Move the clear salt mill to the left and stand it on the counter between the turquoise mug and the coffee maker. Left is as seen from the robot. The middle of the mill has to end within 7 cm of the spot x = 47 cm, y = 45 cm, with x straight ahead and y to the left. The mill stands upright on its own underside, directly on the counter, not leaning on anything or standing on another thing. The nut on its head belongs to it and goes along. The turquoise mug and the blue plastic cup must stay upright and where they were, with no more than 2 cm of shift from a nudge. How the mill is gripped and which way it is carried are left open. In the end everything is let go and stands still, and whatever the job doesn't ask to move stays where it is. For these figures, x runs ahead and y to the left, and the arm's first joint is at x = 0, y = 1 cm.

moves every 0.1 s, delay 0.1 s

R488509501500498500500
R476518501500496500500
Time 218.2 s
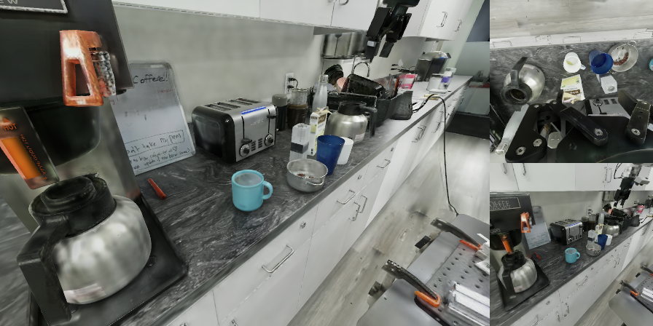C529 R589507405488599513420499439088e649438289

R465526502500495500500
R458531503501494500500
R455533504501494501500
R464525504501495501500
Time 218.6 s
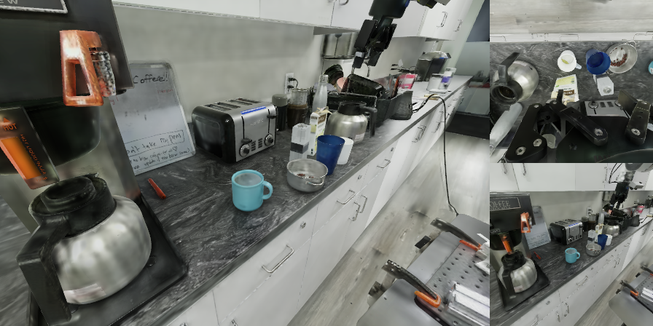C529 R579515405490599512424500435088e646437293

R465525504500496502500
R464525504500496502500
R461527504501495502500
R466523504501496502500
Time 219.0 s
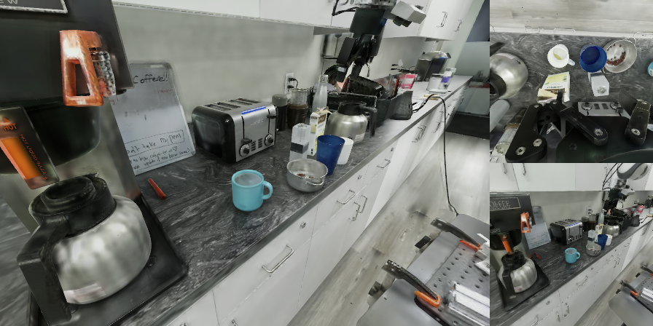C529 R570523405489599512428500431088e642437298

R465525504501495502500
R465527505500495502500
R463529505500495502500
R467524505500495502500
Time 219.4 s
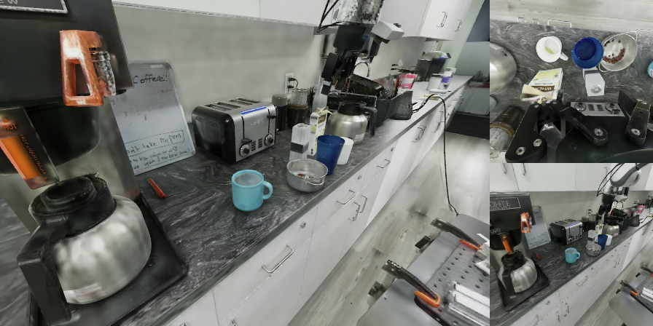C529 R561531405489599511431500428088e637437303

R471523506500495502500
R475520507501496502500
R479517508501496502500
R481515507501496502500
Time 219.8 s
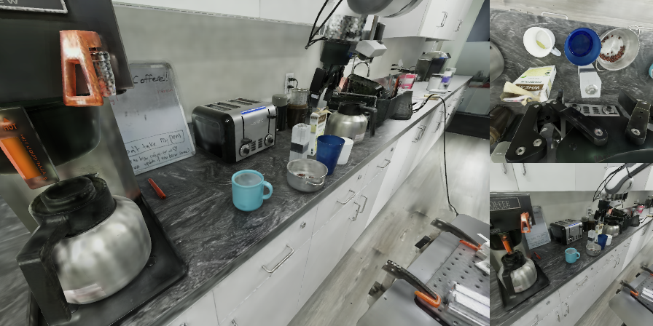C529 R555539405488599511433501425088e633438308

R483512506500496502500
R485509506500496502500
R486506505500497502500
R486505505501497502500
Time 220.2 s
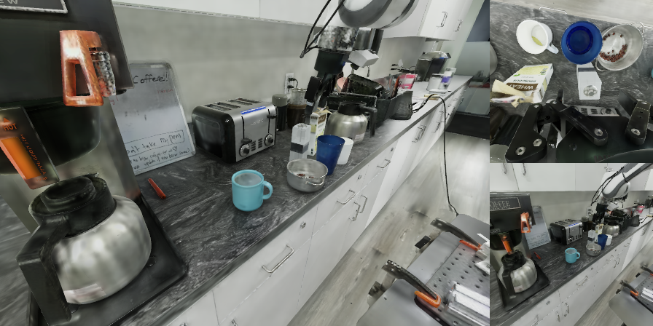C529 R553543406488599511435501424088e630439311

R486505505501497502500
R486506505501497502500
R488504505500497502500
R490502505
